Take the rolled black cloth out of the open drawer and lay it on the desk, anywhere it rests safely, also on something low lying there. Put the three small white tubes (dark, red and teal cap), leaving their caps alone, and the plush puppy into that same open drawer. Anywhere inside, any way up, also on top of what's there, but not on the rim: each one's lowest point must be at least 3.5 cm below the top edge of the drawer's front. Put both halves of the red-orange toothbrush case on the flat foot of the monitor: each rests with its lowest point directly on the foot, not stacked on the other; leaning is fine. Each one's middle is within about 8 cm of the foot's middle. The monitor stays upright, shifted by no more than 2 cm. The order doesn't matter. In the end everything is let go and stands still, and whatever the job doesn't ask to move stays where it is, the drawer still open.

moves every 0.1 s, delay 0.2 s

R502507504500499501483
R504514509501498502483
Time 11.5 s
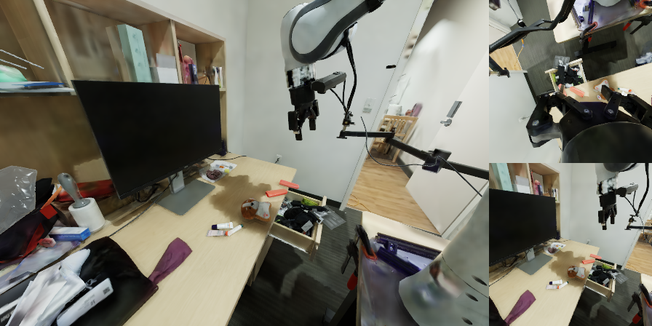C527 R561539385530595500429522433088e611439293

R507526517502496504485
R512536522502493506500
R514537522502493505500
R517539523502493505500
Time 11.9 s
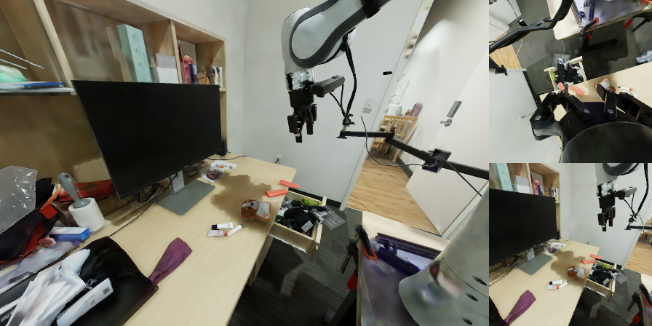C527 R561543387528596502429521433070e610439294

R516539524502492506500
R516540525503491506500
R516541526503491506500
R516542526502491506500
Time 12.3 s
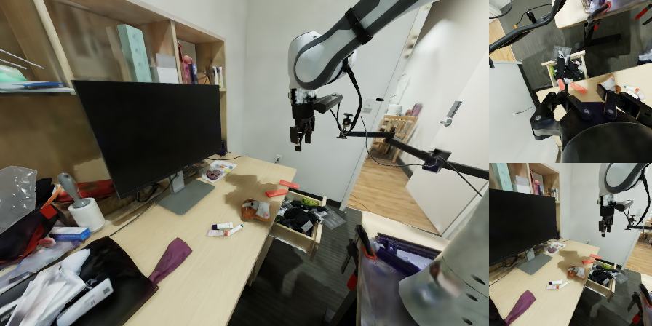C527 R564554394522598505432518429070e608440299

R515541525502492506500
R514542525502492507500
R512542525502492508500
R512542524502492508500
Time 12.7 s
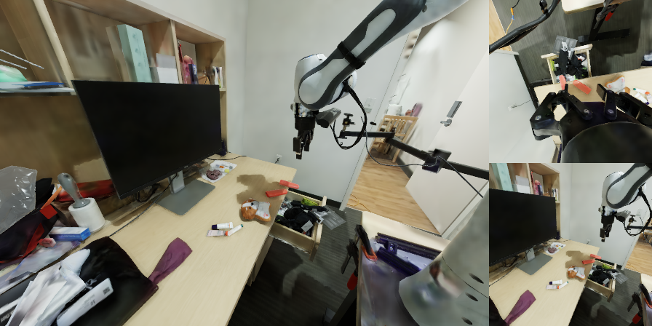C527 R568566402516598509437517424070e605441305

R513542525502492508500
R513542525502492508500
R513542526502492507500
R514542527503492507500
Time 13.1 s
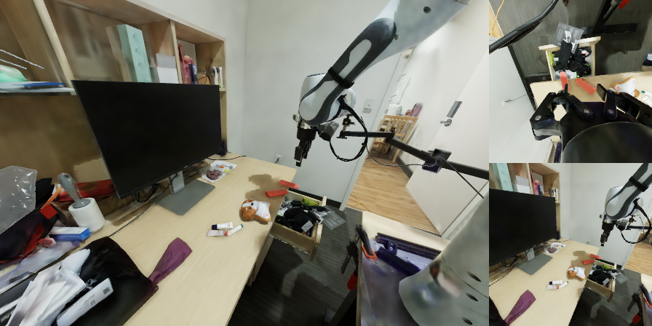C527 R572578410508599512442514420070e600444313

R512542528503492507500
R510541529503492507500
R510542530503492507500
R509542531503493507500
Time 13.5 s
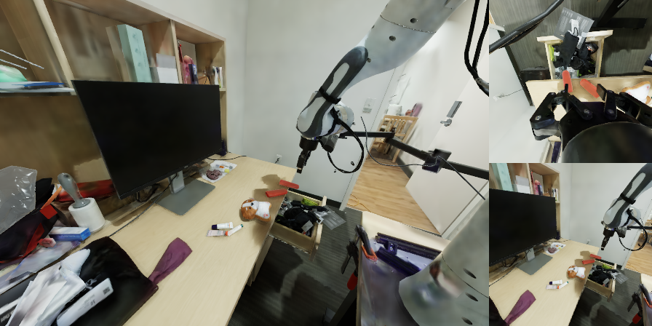C527 R576590416500599514447512416070e596450323

R509542531503493506500
R506530524502495505500
R503528520502495504500
R500525517502496504500
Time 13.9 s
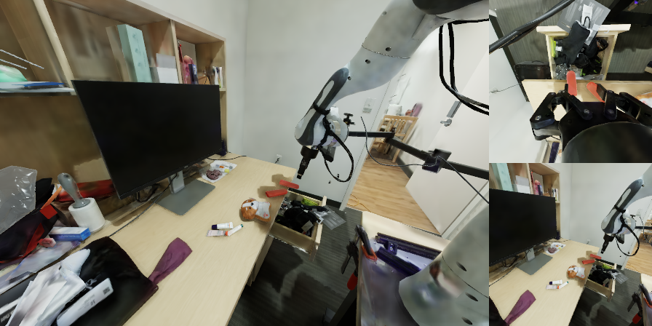C527 R579602423494599516452511413070e597457335

R498523516502496504500
R499522514502497504500
R500519513502498503500
R500514510502498503500
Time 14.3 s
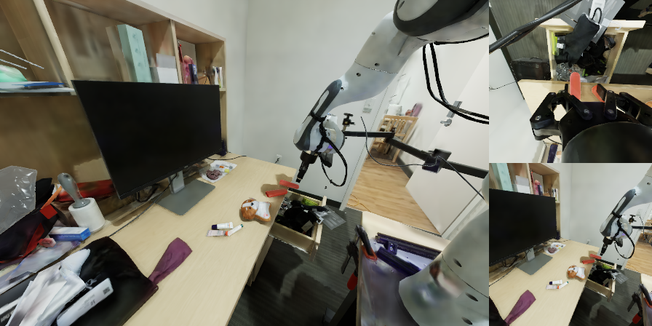C527 R580610427490598516455510411070e599462343

R499511508502499502500
R498509507
R498508506
R498509505
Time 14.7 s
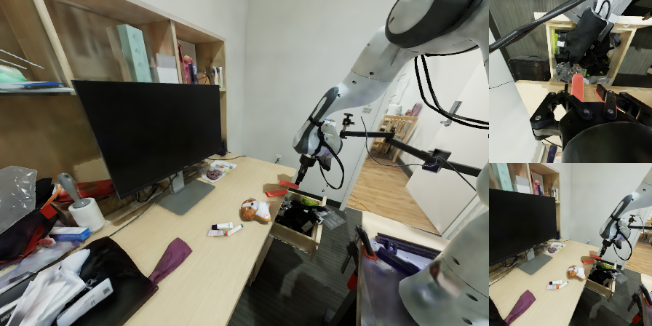C527 R580614429489598516456510411070e600466347

R499509505
R499508504
R500505504
R500503503
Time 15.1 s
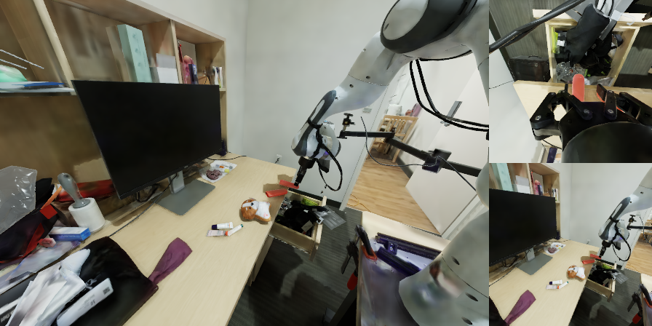C527 R580617430489598517456510411070e600468348

R500500503
R500499503
R500499502
R501499502
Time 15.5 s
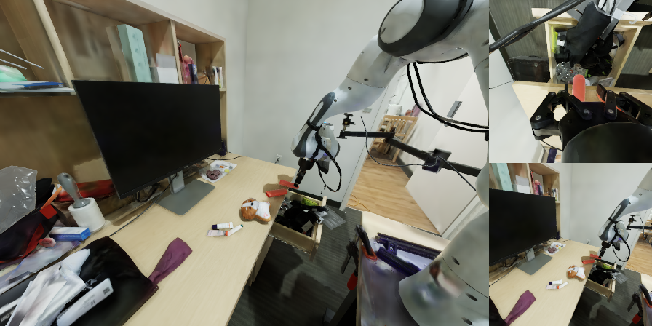C527 R580618431489598517456510411070e600469349

hold
hold
hold
hold
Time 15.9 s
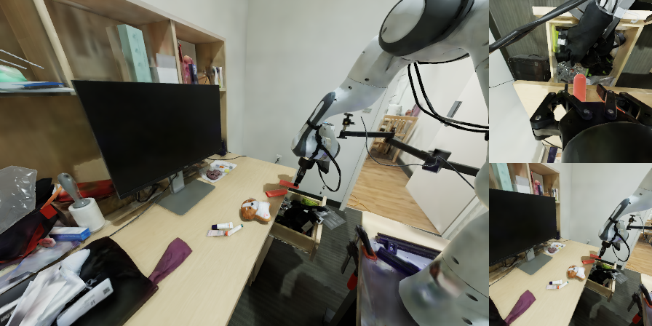C527 R580618431488598518456511411070e601469349

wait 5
R499507501500499500500
R498514502
R497520504
R497524506
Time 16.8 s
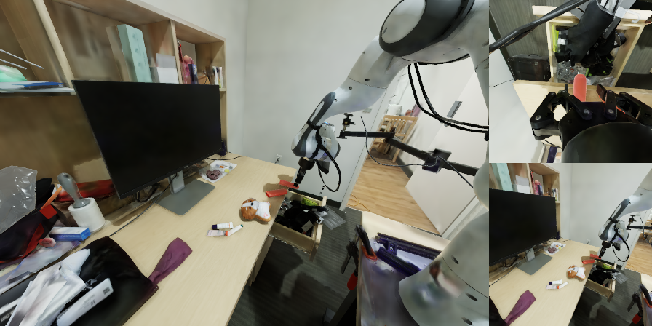C527 R580619431487598518456511411070e601470350

R497522507
R497519508
R498514508
R498510507
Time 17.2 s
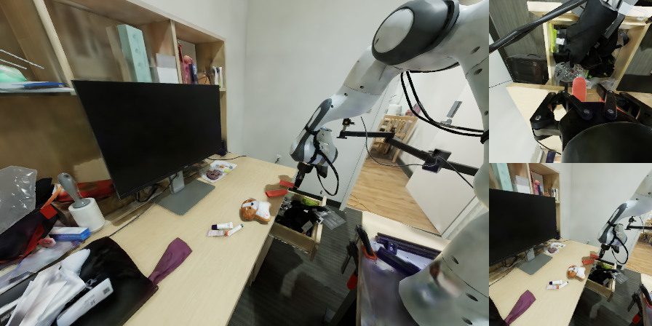C527 R579625431488598517457511410070e600474353

R499507506
R499505505
R499503504500499500460
R499502504500499500460
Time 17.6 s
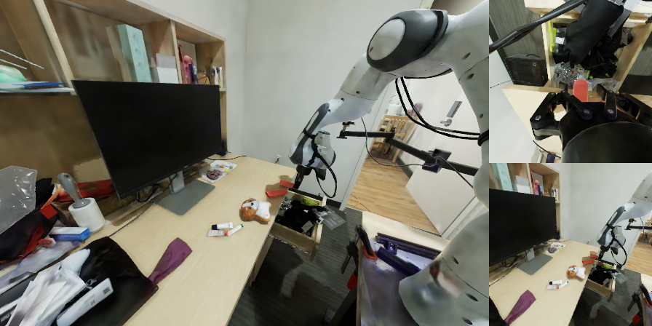C527 R579628432488598518457511411070e600476355

R499501503500499500460
R499501503500499500460
R499501503500499500460
R500501502500499500463
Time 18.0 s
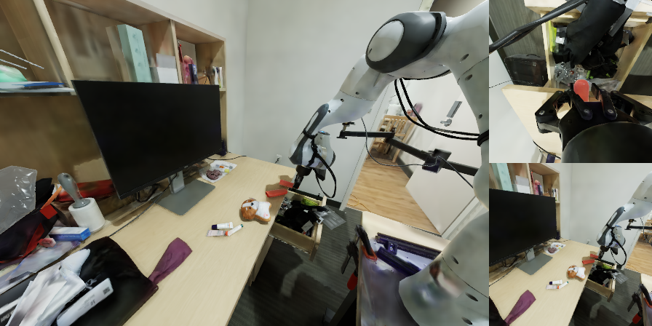C527 R579628432488598518457511411047e600477355

R500501501499499500466
R500501500499499500466
R500501500499499500466
hold
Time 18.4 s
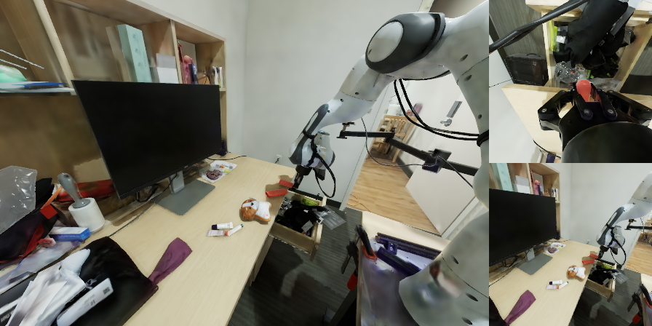C527 R578628433487598518457511410035e600477355

hold
R500501498
R500501498
R500495498
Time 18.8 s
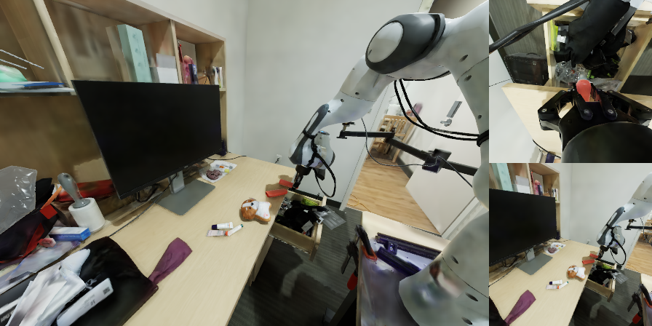C527 R578628434487598518458511410035e601477355

R500489498
R501477497
R501466497
R501460497
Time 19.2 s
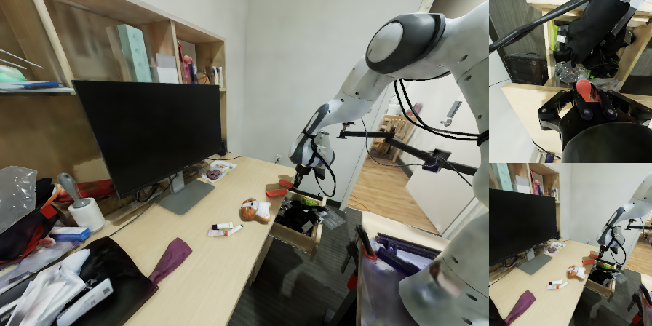C527 R578628434487598517458510410035e601477355

R502459495
R504468492
R505478491
R506486490
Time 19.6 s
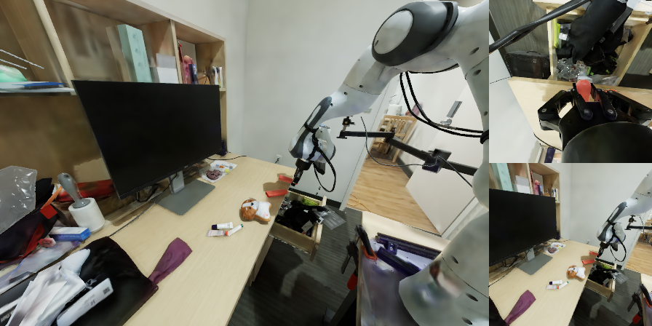C527 R577621435486598517459510409035e601473353

R506490491
R506491492
R505490494
R504490495
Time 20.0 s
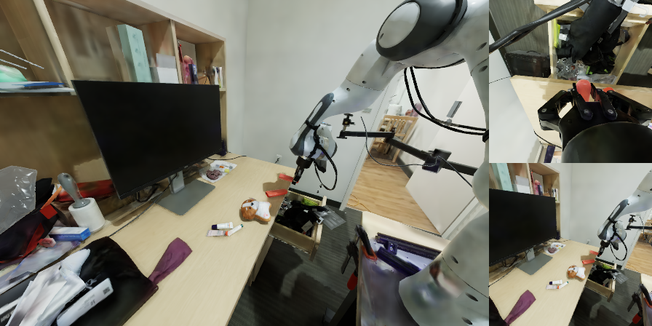C527 R577619434486598517459510409035e601471351

R502491496
R500494497
R499498498
R498501500
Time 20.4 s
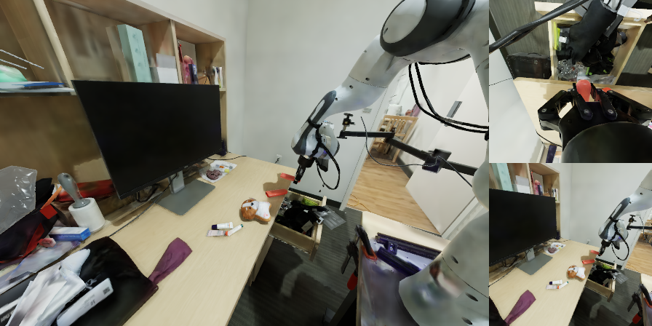C527 R579617433487598517458510410035e602469350

R498503501
R499503502
R500503502
R500503502
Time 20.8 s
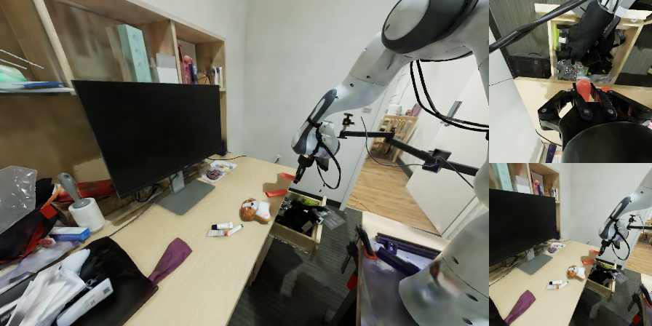C527 R579616432487598517458510410035e601468349

R500502502
R500502502
R499502502
R499502502
R493498501
R486493500500500502490
R472492497
R460492494
R454492492500501503490
R450493491500501503490
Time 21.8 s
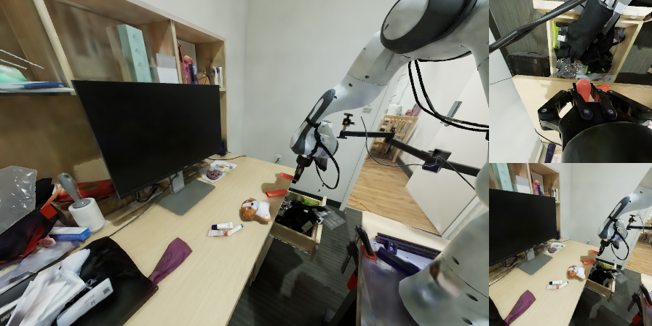C527 R577616432487598517458510410035e600468349

R451493491500501503490
R452494492500501503490
R465495495
R465496496
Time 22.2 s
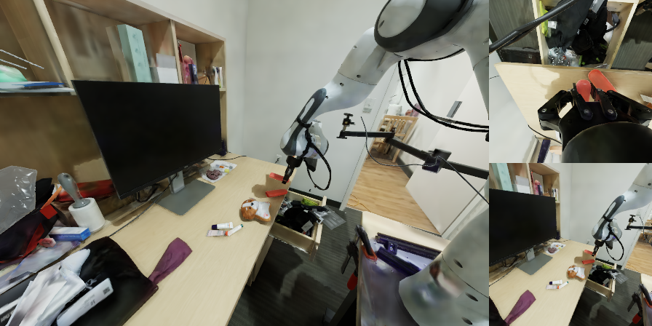C527 R562615429485598516458509410035e594468347

R463498496500501502490
R458499495500501503490
R466500497
R464501496
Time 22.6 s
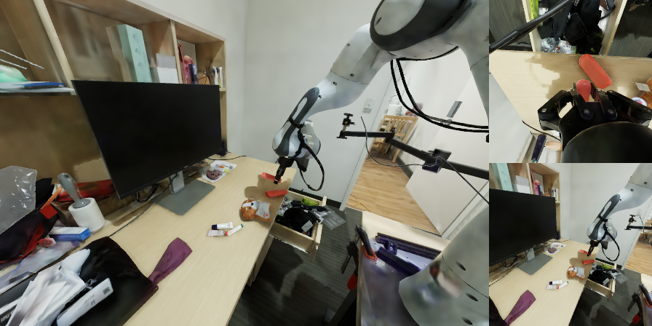C527 R551614427483597516458508410035e590468346

R462502496500502502490
R456502496
R465502497
R463503497500501502490
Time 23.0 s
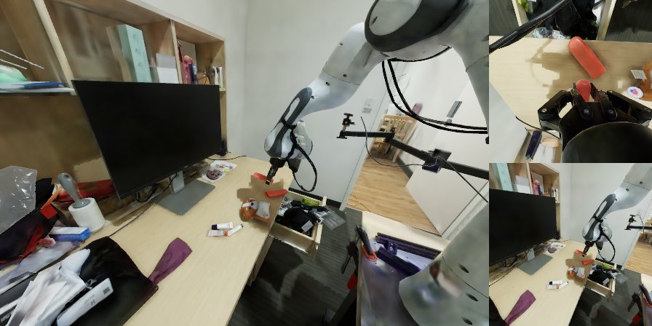C527 R538613424481597516457507410035e585469344

R462503497
R458503497499501503490
R467503499
R464503498
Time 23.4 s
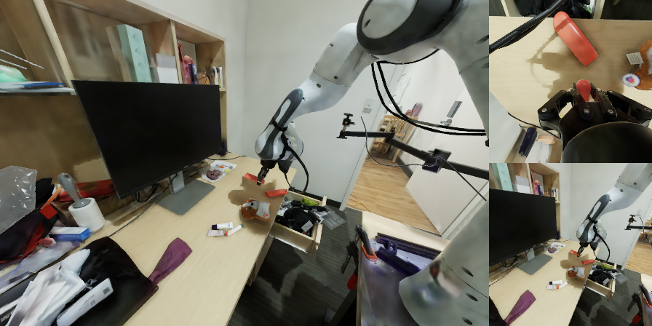C527 R526614421480597516457506410035e579471343

R462503498
R456503496500501502490
R464502498
R463503497
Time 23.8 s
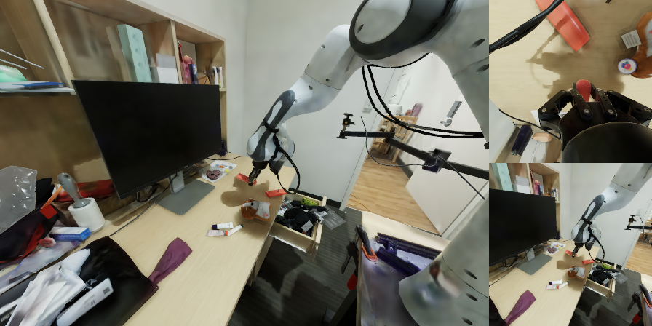C527 R515614420478596516457505410035e575473342

R462504498500501502490
R457503497
R465503498
R463504498500501502490
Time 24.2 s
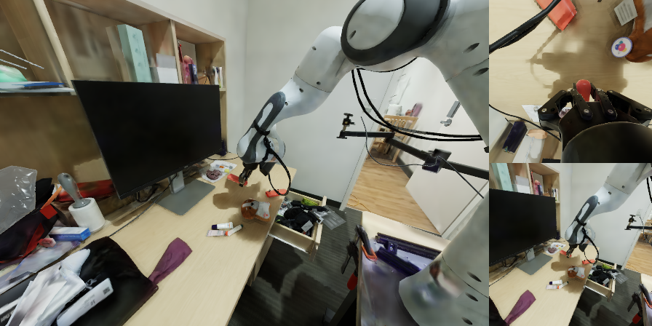C527 R504614417476596516456504410035e570476340

R461504498
R456504497
R466504499500501501490
R463504498
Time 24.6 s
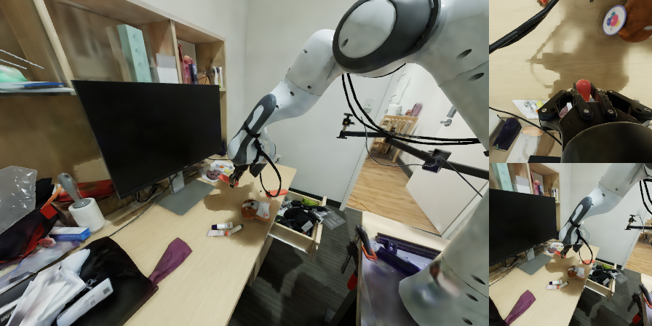C527 R492614415474595516456503410035e565479338

R461505498500501502490
R456505498
R465505499
R463505499500500501490
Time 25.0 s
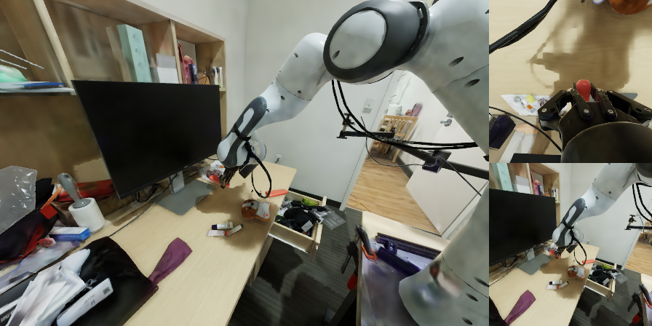C527 R481614412473595516455502411035e560483336

R460505499
R455505498500500501490
R464505500
R464511501500501501490
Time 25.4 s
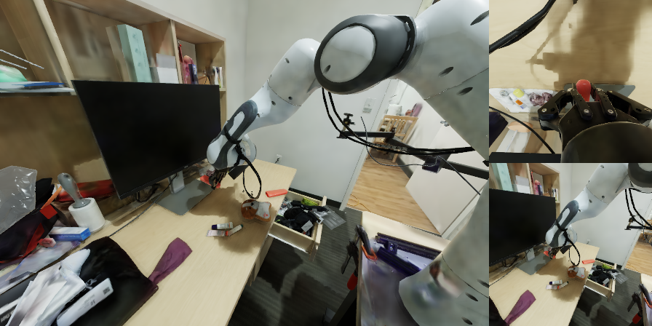C527 R470614410472595515455501411035e556487335

R467515504
R468516505500501501490
R471516506
R477517507
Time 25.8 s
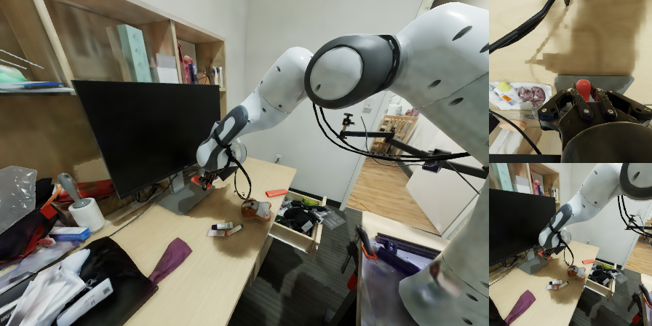C527 R459615409471594515455500411035e552493334

R483517508
R488517509
R491515508
R493513507
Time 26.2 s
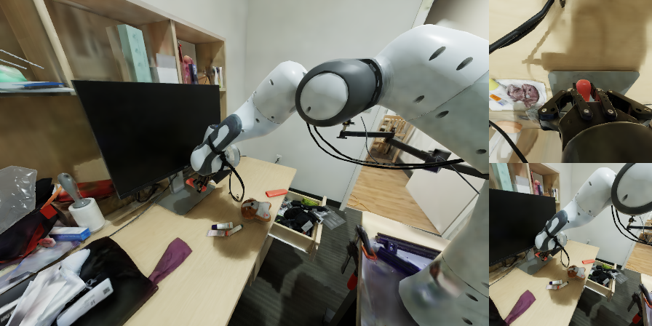C527 R454618409470594515455500411035e549500334

R494513506
R495512504
R497513504
R498510503
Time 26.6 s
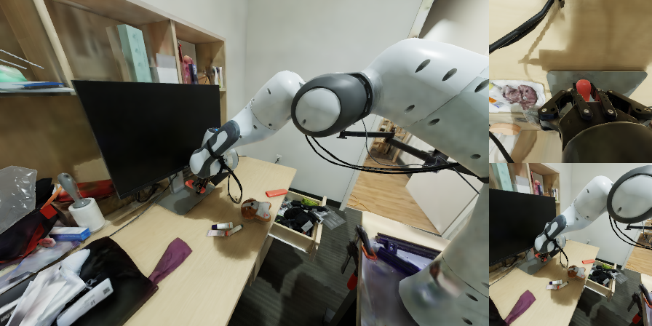C527 R452622410470594515455500411035e548505335

R498507503
R499504503
R499503502500500500524
R500504502500500500524
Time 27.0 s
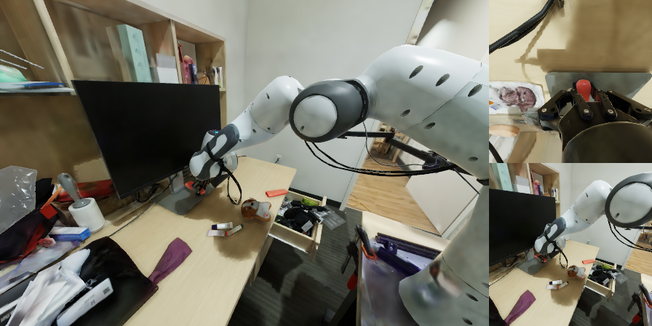C527 R451624411470594515455500411035e548507335

R500504502500500500524
R500503502500500500516
R500502501500501500507
R501501501
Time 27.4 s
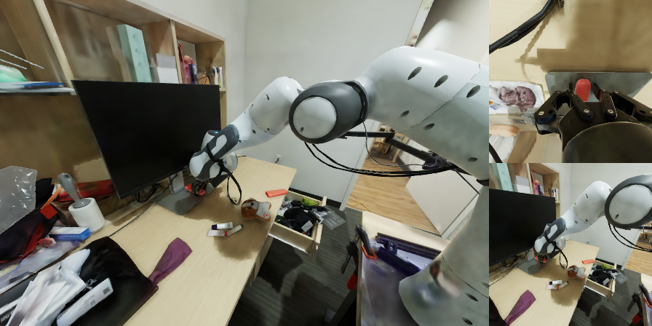C527 R451625411470594515455500411055e548508335

hold
hold
hold
hold
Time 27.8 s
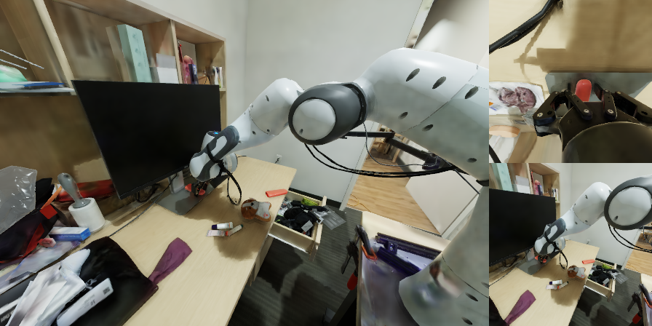C527 R451625411470594516455500411059e548508335

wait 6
R503492498
R506483497
R521471492500495500508
R535461487500491500508
R549464488500489500505
R556470487499488500500
R560478488499488500500
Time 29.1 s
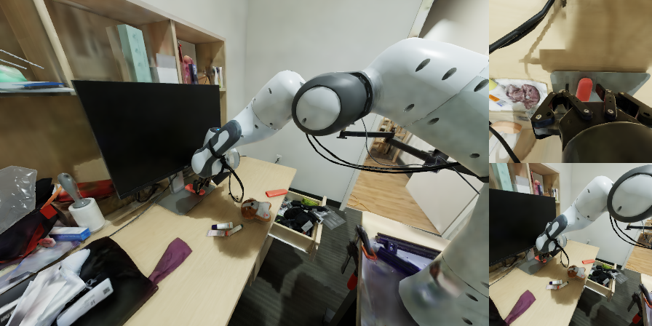C527 R455621412470594516457501410067e550503336

R546485486499490501500
R544488487500490501500
R543489488500489501500
R547489490501487501500
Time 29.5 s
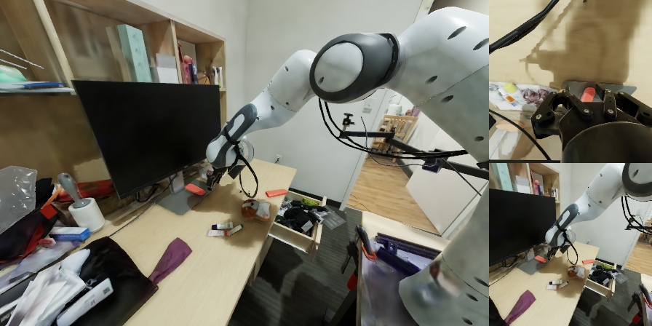C527 R469616413469594512464500407066e558491340

R538489492501490501500
R540488494501490501500
R541487494501489502500
R546487495501488502500
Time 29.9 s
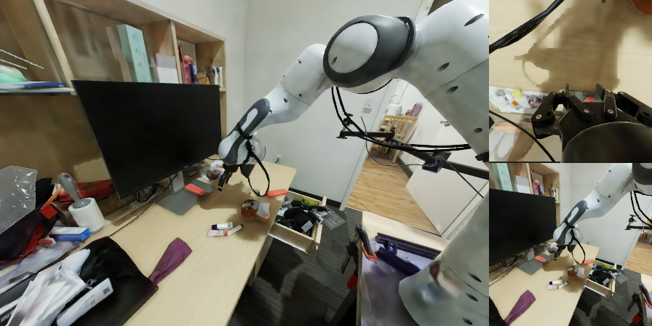C527 R480616413469595509472499404066e565486343

R537487495501490502500
R540487496502490501500
R540487495502489501500
R544487495502488501500
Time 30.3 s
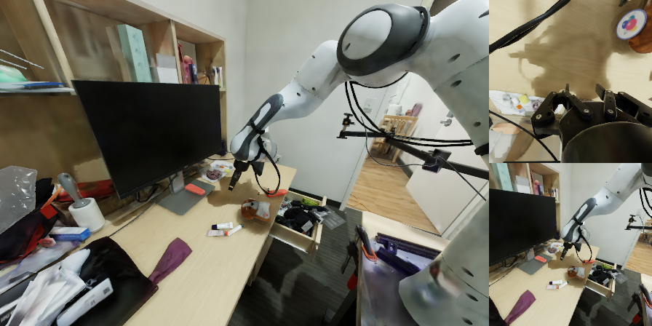C527 R491616414468595505480498402066e573482347

R535488495502490502500
R538488497502490502500
R541488497502489501500
R546488497502488501500
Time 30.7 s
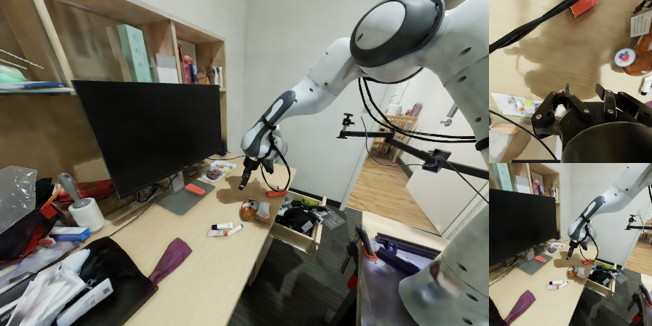C527 R503615415467594503488499401066e581478349

R536488496501490501500
R538487495501490501500
R539487495501489501500
R544487495501488501500
